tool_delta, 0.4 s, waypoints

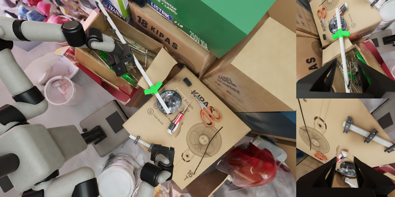R 89 742 -172, 28 95 18, -96 25 14, 47. L -82 628 205, 41 85 -32, -88 28 -38, 55. Camera 904, 0 99 10, 100 0 0

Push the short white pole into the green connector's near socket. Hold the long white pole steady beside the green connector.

R540535524485483436499 L493467580485531467491
